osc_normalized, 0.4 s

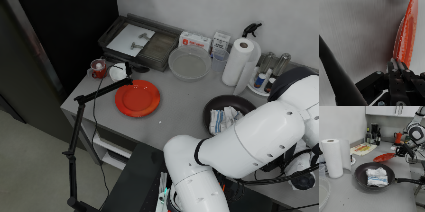R 406 -368 108, 64 -11 -76, 75 -14 65, 3. Camera -210 11 1162, 50 21 -84, 40 -92 0

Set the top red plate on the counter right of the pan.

[-0.065, 0.016, -0.262, 0.028, 0.133, 0.007, 1.00]
